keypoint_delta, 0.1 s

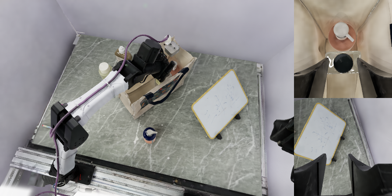R 367 427 84, 39 48 78, 90 0 -44, 43. L 67 623 382, 64 58 50, 61 1 -79, 54. Camera 811, -2 93 36, 100 2 0

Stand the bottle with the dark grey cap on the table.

R500500500496500502504500498 L500500500497500504503500496
